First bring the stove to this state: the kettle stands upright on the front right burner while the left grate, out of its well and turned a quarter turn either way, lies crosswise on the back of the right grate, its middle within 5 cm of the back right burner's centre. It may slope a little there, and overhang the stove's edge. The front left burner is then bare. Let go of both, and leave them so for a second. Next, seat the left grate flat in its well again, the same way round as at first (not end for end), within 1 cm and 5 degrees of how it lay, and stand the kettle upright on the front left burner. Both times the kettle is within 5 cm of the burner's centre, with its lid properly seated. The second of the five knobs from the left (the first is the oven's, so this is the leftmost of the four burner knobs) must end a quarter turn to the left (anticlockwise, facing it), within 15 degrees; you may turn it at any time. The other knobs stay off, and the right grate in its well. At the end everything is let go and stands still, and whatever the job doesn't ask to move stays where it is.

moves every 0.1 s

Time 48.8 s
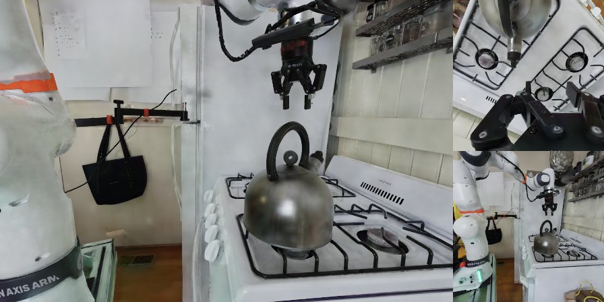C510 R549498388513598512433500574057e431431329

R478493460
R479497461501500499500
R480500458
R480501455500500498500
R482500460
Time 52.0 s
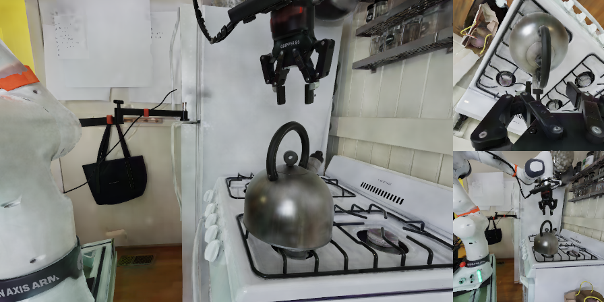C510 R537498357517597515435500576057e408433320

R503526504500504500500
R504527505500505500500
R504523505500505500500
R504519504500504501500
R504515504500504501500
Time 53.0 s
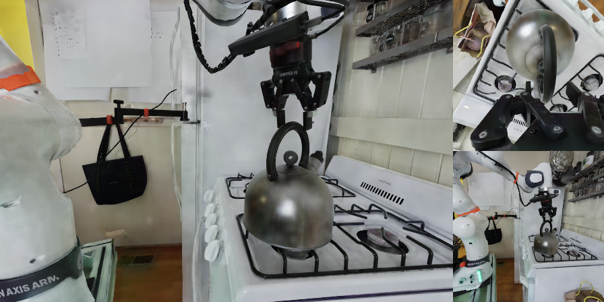C510 R538510358518597514437500578057e410433320

R503508503
R503505503
R503502503
R502501503
R502501503500502500460
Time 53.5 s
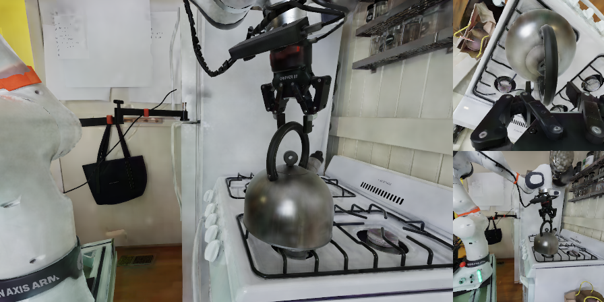C510 R538512358518597514437500578056e410432321

R502501503500502500460
R502502502500502501460
R502502501500502501460
R502501501500501501466
R502500501500500500477
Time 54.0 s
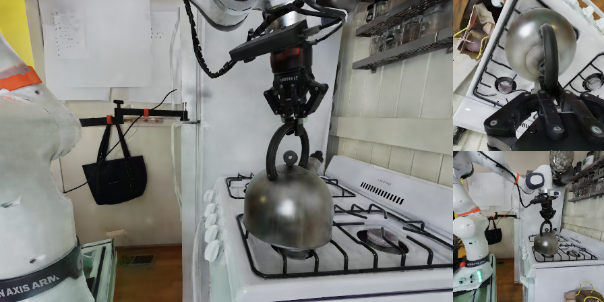C510 R539512359518597514439500579018e411432321

R501499501500500500482
R501499501499500500482
R501499501499500500482
hold
hold
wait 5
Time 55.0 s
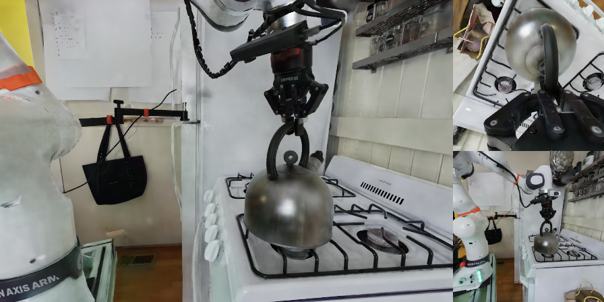C510 R539512359518597514439500579018e411432321

hold
R500499498
R500499498
R500499498
R500499498
R499499498
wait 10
R499485499
R499471499
R500459509
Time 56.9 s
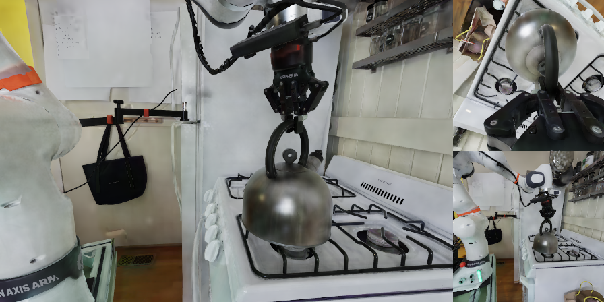C510 R538510358516598512439500579017e411432321

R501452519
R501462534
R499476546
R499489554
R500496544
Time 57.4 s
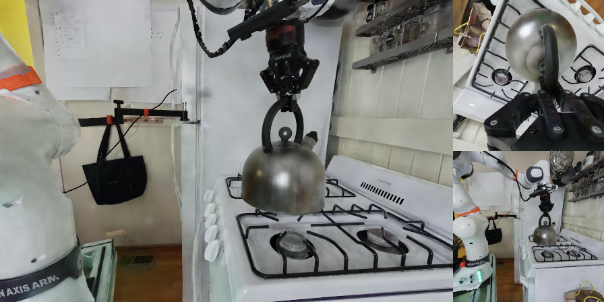C510 R537500369518598512439501580017e412432322

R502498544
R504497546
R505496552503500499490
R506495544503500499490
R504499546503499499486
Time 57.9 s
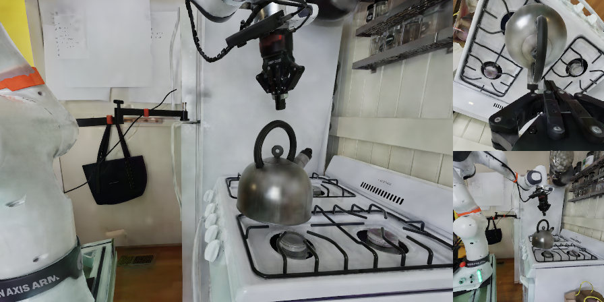C510 R537498383518598512439502580002e415432324

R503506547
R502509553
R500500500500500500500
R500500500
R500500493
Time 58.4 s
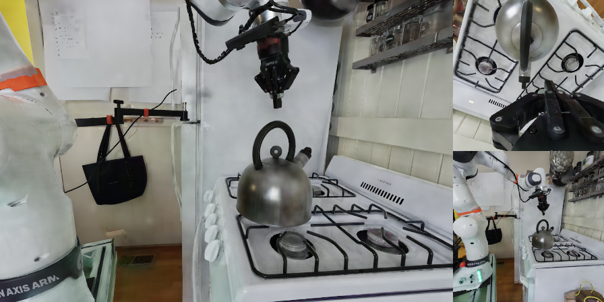C510 R537497390519598512440502580000e418431326

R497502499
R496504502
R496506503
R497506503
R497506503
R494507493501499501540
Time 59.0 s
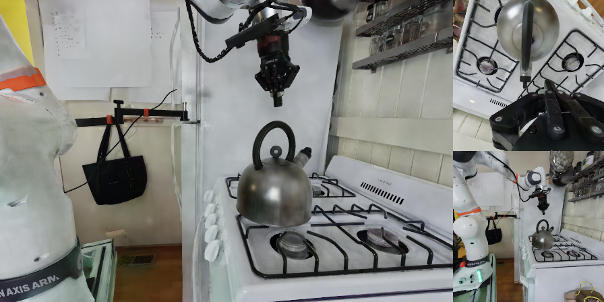C510 R537497389519597512440502580001e417431325

R491508484501500501540
R489507476502501500540
R488505473502501500540
R489503475503501499535
R490503483503500499525
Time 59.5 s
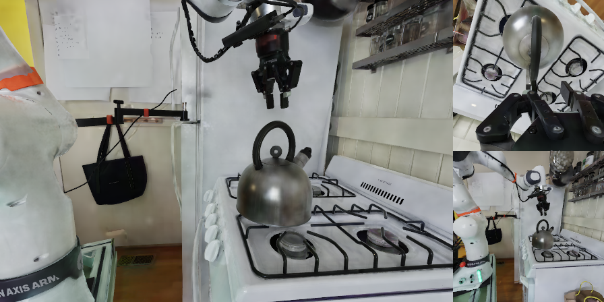C510 R534498382519598511442502582046e413432323

R491503487503500499516
R493504490503499499506
R494504491503499499500
R496504491503499499500
R496503491503500499500
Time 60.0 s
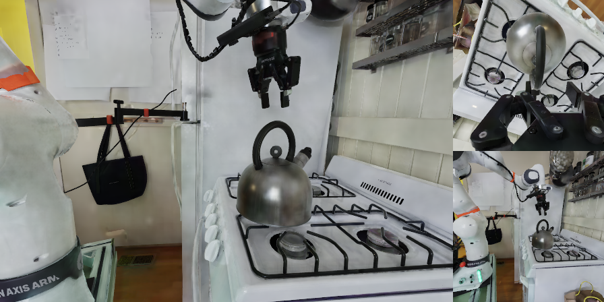C510 R532499378519598511443502582057e409433322

R496503491503500499500
R497503493503500499500
R498502496503499499500
R499502498503499499500
R499502499503499499500
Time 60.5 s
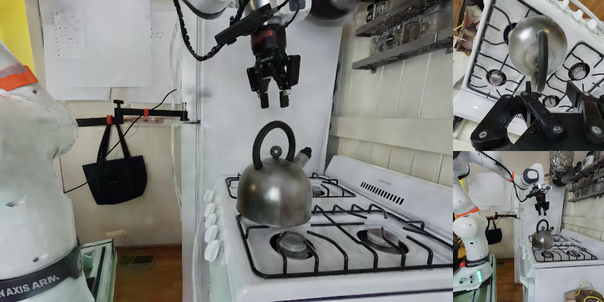C510 R531499376519598511444502583057e408433321

R500502500503499499500
R500502500503499499500
R501502500503499499500
hold
hold
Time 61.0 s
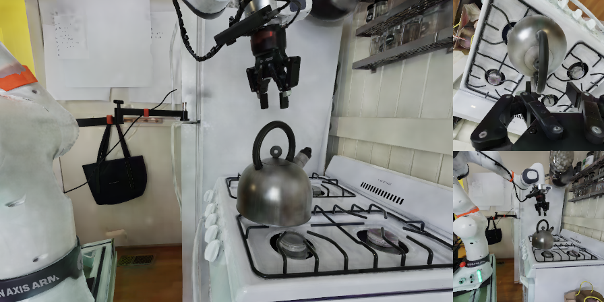C510 R531499375519597513443500582057e407433321

hold
hold
hold
hold
R502510503
R504519505
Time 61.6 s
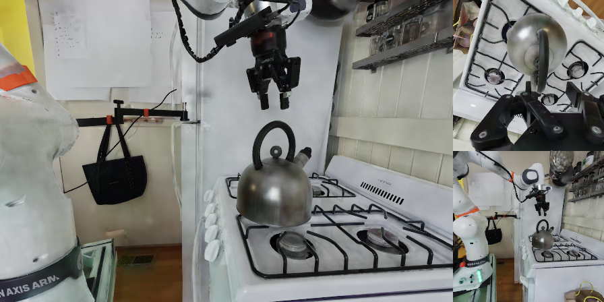C510 R531500375520597514443500582057e407433321

R505524506499500501500
R506525507
R506522507
R506518507
R505515506
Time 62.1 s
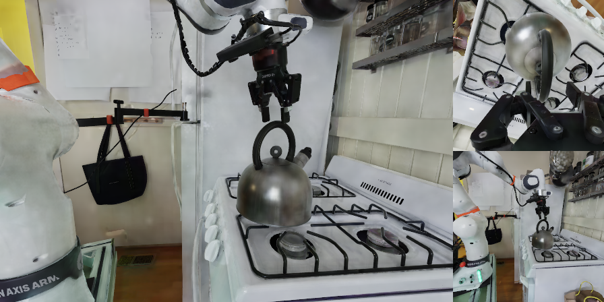C510 R533508376520597513443500582057e409433322

R504511506
R503510506
R503510506
R503511506
R503510506
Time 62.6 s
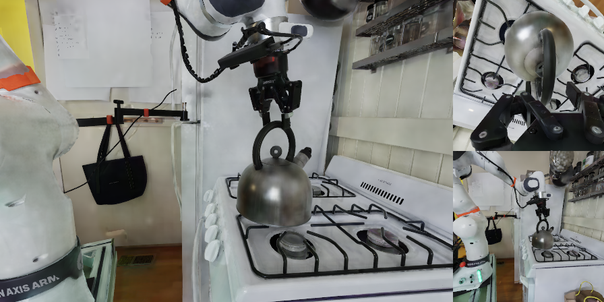C510 R533511377520597513443500582057e410432322

R503508505
R502505505
R502503505
R502502505
R502502505499499501460
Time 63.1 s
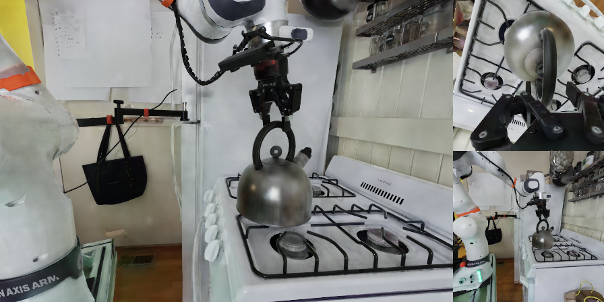C510 R534512377520597513443500582057e411432322

R502502505499499501460
R502501504499500501460
R502499503499500500460
R502498501499500500466
R501498500499500500477
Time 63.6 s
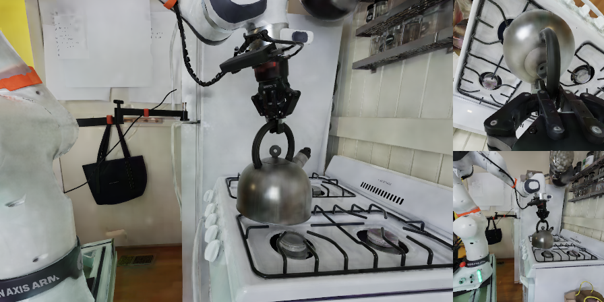C510 R534513378519597513442500582017e412432323

R500499500499500500482
R500499499499500500482
R499499499499501500482
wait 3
R500499498
R500499498
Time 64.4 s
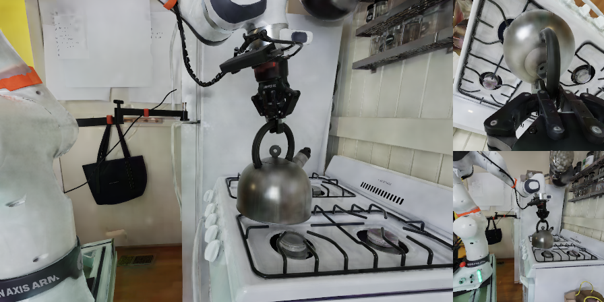C510 R534513378519597512443501582017e412432323

hold
hold
hold
R500484499
R500470499
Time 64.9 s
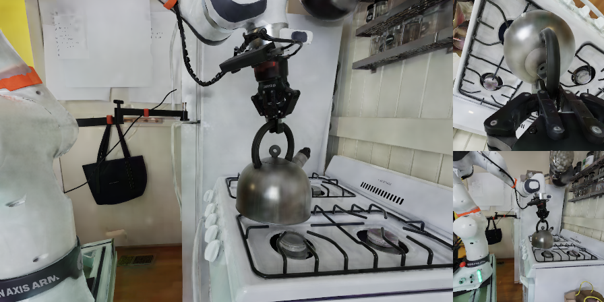C510 R534512378518598511443501582017e412432323

R501458508
R503449518
R503460532
R502474544
R502488551
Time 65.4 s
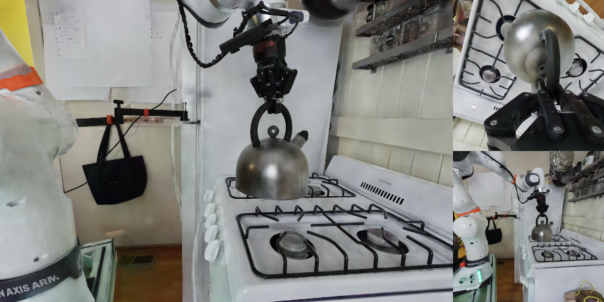C510 R533501384519598511443501582017e413432324

R503495542
R505496542
R507495543
R508493548503500499490
R507492541503499498490
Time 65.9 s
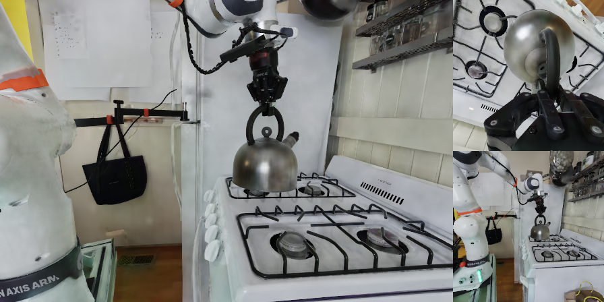C510 R533503401517598511443501582017e420431328

R507492543503499498490
R508492545503500498490
R508492551503500497490
R508492544503500497490
R508493546503500497490
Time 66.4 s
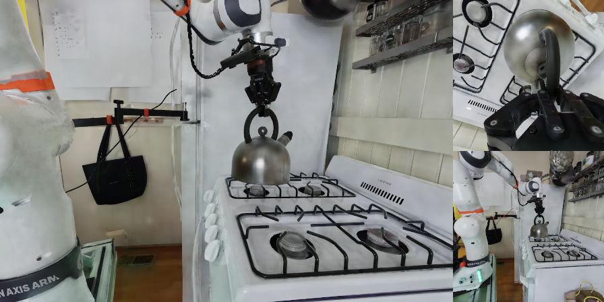C510 R532503415517598511443501582017e428431333

R508493548503500497490
R509492552503500497490
R508492545504499498490
R508495547504499498490
R508498545503500498490
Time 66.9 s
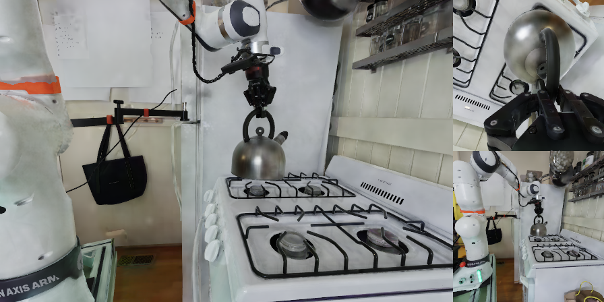C510 R533504429517598511443501582017e435432338

R508499545503500498490
R506498537503500498490
R506502527504499498490
R506505518504499498490
R505506512503499498490
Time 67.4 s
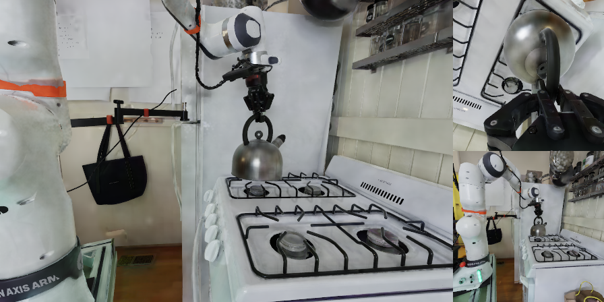C510 R534509439516598511443500582017e442435342

R504506510503500497490
R503504509503500497490
R501503508504499497490
R500501507504499497490
R500501506503499497490
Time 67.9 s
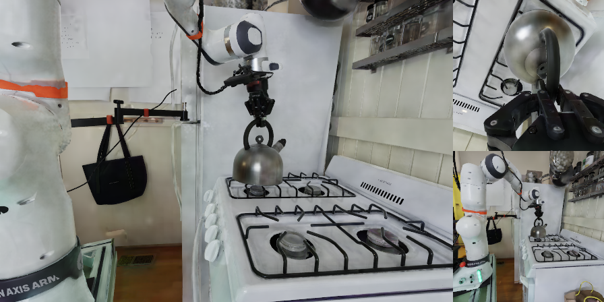C510 R535513440516598511443500582017e444435343

R499502505503499497490
R499504505503499497490
R499504504503499497490
R498503504503499498490
R498503503502499498490
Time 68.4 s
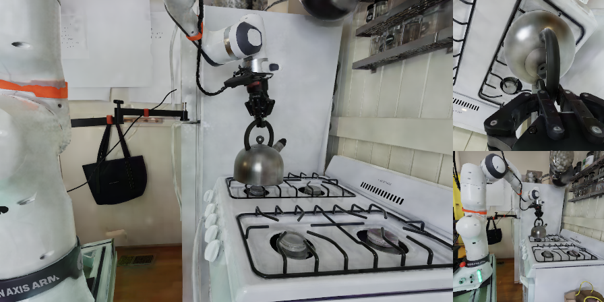C510 R535513440517598512443500582017e444435343

R498503503
R498503503
R498503503
R497502502
R497501500
R496501499
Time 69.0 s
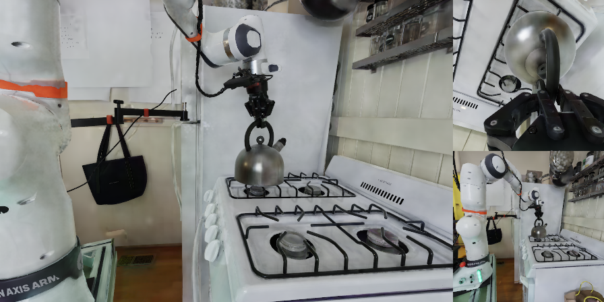C510 R535513441519597513443500582017e444435343

R497501499
R497501499
R497501499
R498501499
R498501499
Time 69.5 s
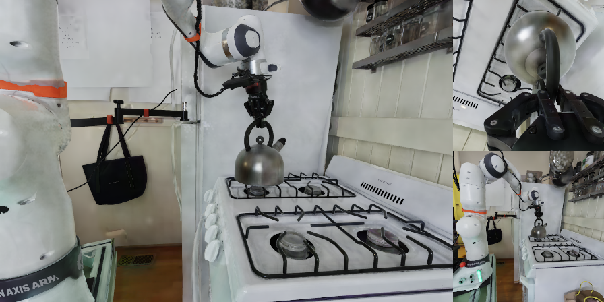C510 R535513441519597514443500582017e443435343

R498501500
hold
R499501500500500501540
R499501500500500501540
R499501500500500501540
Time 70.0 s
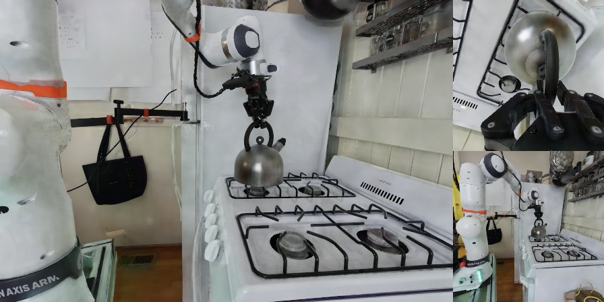C510 R535514441519597513442500582027e443435343

R500499500500500501531
R501498500501501500521
R502498499501501500511
R502498499
R502498499
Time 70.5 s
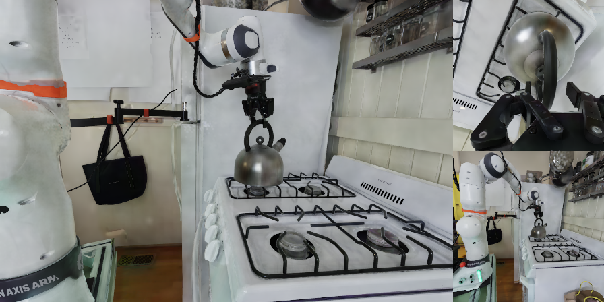C510 R534514441519597514442500582058e443435343

R502499499
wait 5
R498488499
R496476497
R481464492501501497500
R466457486501502495500
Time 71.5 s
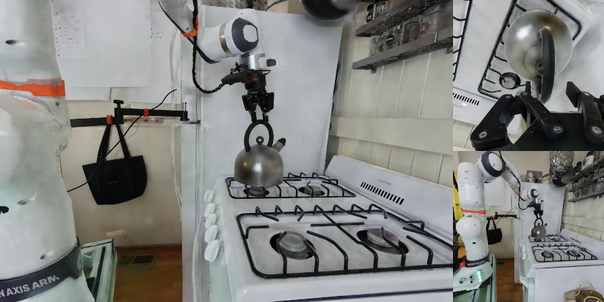C510 R533507441521596516443499582058e439434341

R453470483501504493500
R444486480501506491500
R442501480502506490500
R455508483502505491500
R459512482502505490500
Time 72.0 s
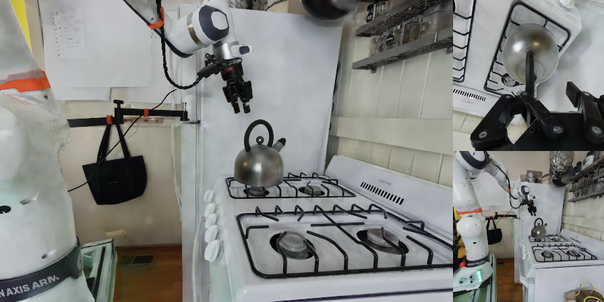C510 R517501437530594518448501585058e422431333

R461514482503506489500
R458515482503506488500
R465512484502505489500
R466515482502505488500
R468518482503506487500
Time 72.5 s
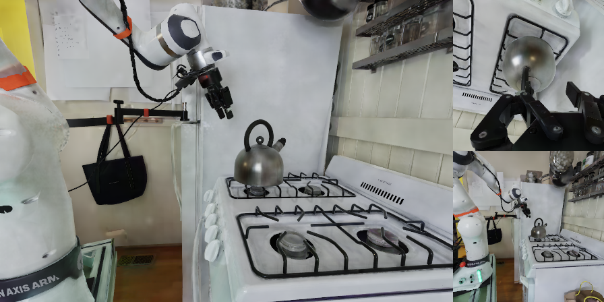C510 R502507433542589519454502589058e404434325

R466523482503506486500
R472520484502505488500
R474523484502505487494
R476526484503505487494
R476531484503506486500
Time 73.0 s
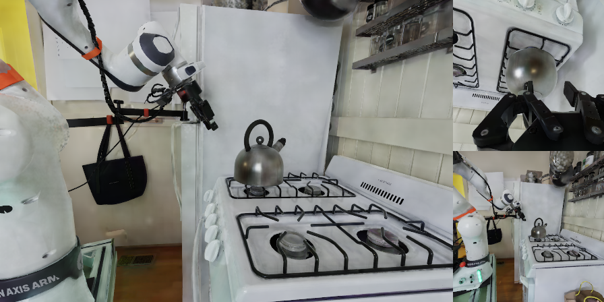C510 R492516429553582520461504592051e392438320

R482525485502505488500
R485526485502505488500
R487528486503505487500
R485533486503505486500
R488527488502504488500
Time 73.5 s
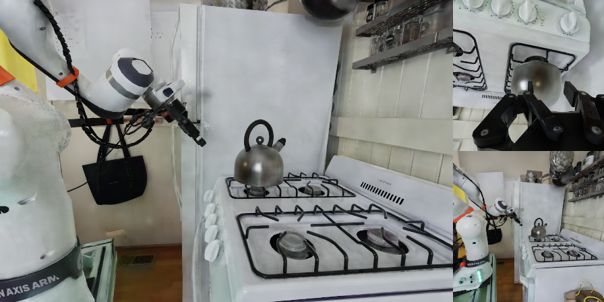C510 R482530424565574518468504595051e378446320

R490528489502504488494
R491529490503504487494
R489535491503505486500
R492529493503504488500
R494529493503503488500
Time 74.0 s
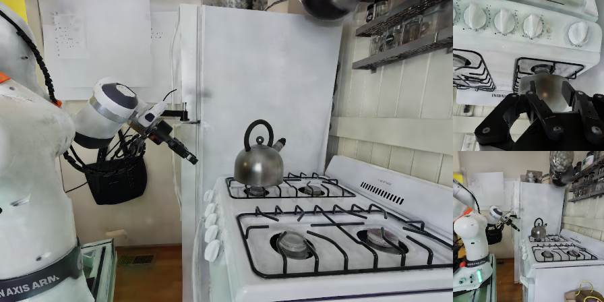C510 R477543419574565516475504597045e368455322

R495531495503503488500
R493538495503504488500
R495531498503503490500
R496532499503503490500
R498535500504503490500
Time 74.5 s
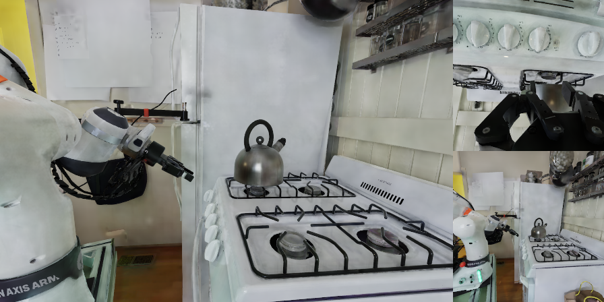C510 R475557415583554514481504598045e357468329

R497540501504504490500
R498534503503503491500
R498530506503502492500
R498526509503501493500
R498525509503501495500
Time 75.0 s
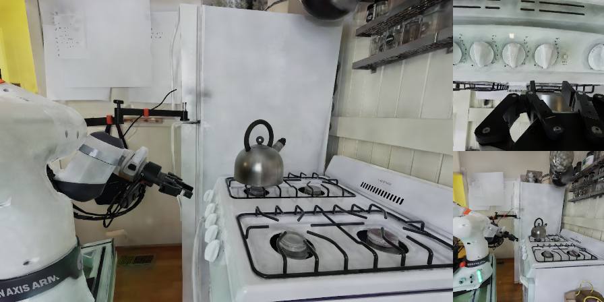C510 R476569412589544511487502599045e350481335

R497523510502501496500
R497520510502500496500
R496518510
R496514509e498511509
R495513509501500499500
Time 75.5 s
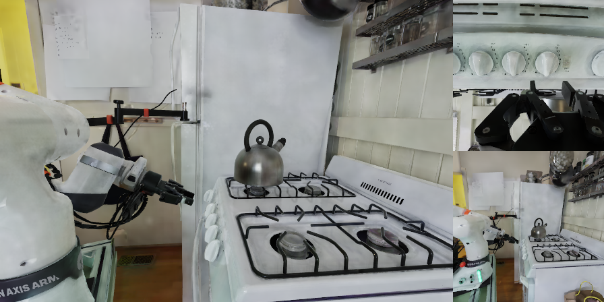C510 R477574412591540510489500599045e348488338

R495514509
R494515508500500499500
R494516508
R494514508
R494510508
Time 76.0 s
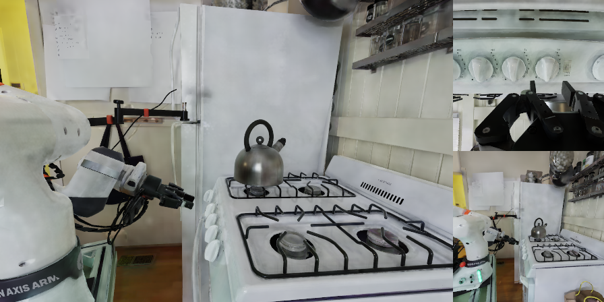C510 R477577412592538510490499599045e347491339

R494508508
R494507508
R494507507
R494507507
R495506506
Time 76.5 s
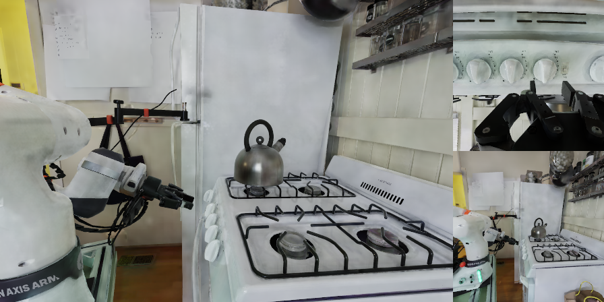C510 R476578413592538511489499599045e347492340

R496504504
R498502501
hold
R500500498
R500500498
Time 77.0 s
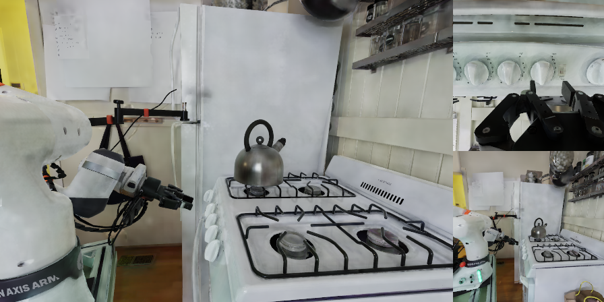C510 R476579414592538510489500599045e348492341

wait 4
R508504501500501499500
R516508502
R518508503
R521508505
R519507508501499499500
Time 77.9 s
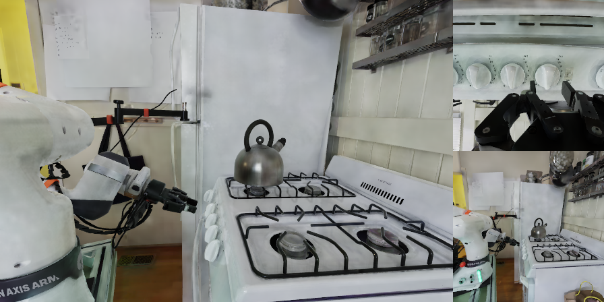C510 R480581413592538507492501600045e348494346

R517506508
R512504508
R511503508
R510503508
R509503507
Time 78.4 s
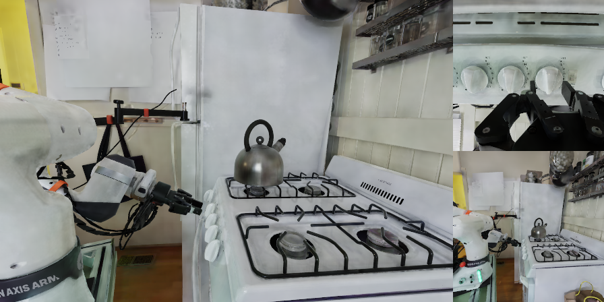C510 R484583414592538506493501600045e349497351

R510503507
R510503507
R509502507
R507502506
R505501506
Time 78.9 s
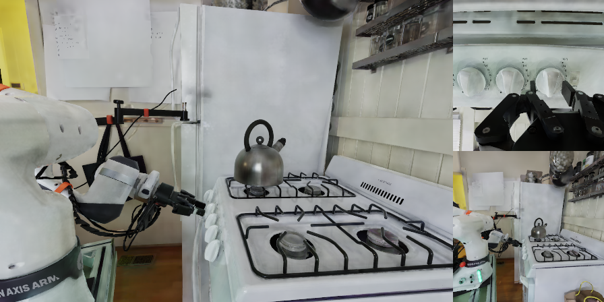C510 R486584414593537506493501600045e349499353

R503500506
R502500506
R502500506501498500460
R503500504501498500460
R503500503500499500460
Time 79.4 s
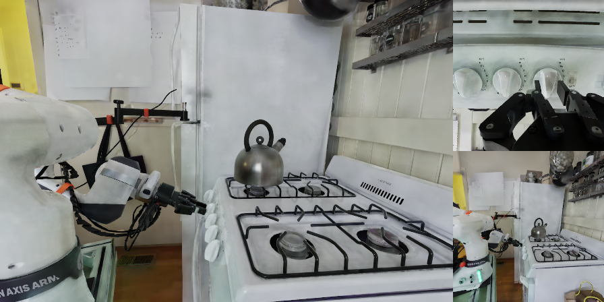C510 R487584415592537508491500600031e349500354

R502500501500499500468
R500500500500500500479
R500499499500500500484
R500499499500500500484
R500499499500500500484
R500499499
R501499499
R500499499
R501499499
R501499499
R501499499
R501499499
R501499499
R500499499487495498490
R501499499474490497490
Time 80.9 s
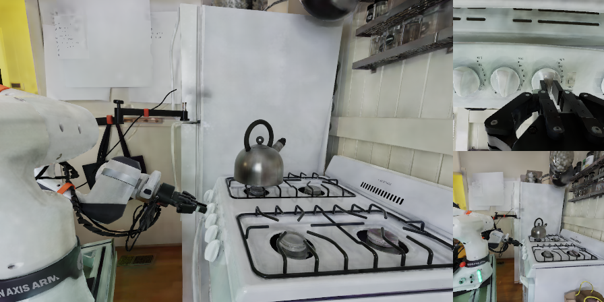C510 R487584416592537509488505599016e350501355

R501499499457483495490
R501500499445479495490
R501500499438477495490
R501500499434476495490
R501500500432477495490
